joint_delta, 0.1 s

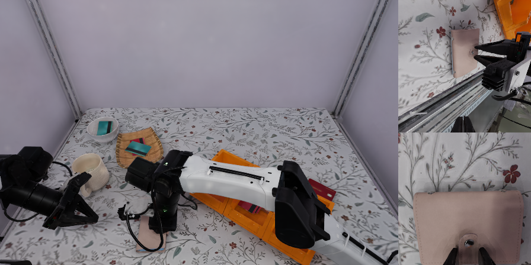R joints 69 150 139 -67 -6 -24, 182 121 36, -1 23 -97, 100 6 0, 19. L joints 0 64 37 -61 49 -6, 154 272 121, 2 -75 -66, 5 -65 75, 0. Camera -165 -3 668, 76 3 -65, 3 -100 -2

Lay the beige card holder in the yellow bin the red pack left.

R501515575440498503494
